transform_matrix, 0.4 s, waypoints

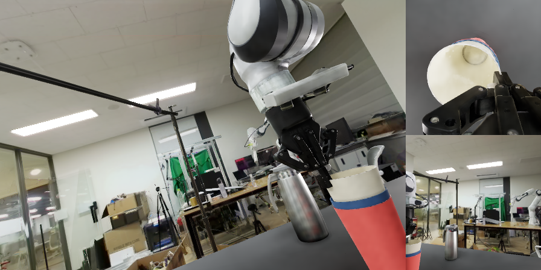R 402 189 200, -3 -10 -99, -1 99 -10, 2. Camera 18 389 272, 98 -4 21, 3 -95 -32
matrix: -0.999 -0.007 -0.034 0.402 -0.003 0.995 -0.102 0.189 0.035 -0.102 -0.994 0.200; gripper: 0.002

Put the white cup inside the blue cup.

matrix: -1.000 0.005 -0.017 0.407 0.007 0.992 -0.122 0.189 0.016 -0.123 -0.992 0.180; gripper: 0.000
